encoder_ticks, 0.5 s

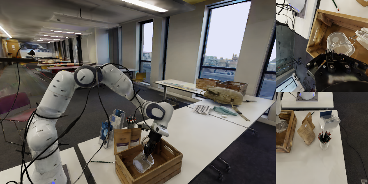R joints 2 30 -25 -105 -3 103 48, 453 -227 143, -54 -6 -84, 78 33 -53, 9. Camera 35 -720 720, 57 78 -27, 81 -58 2
2069,2388,1769,854,2015,3221,2599,9

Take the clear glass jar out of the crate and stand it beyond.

2079,2340,1762,810,2000,3248,2612,0
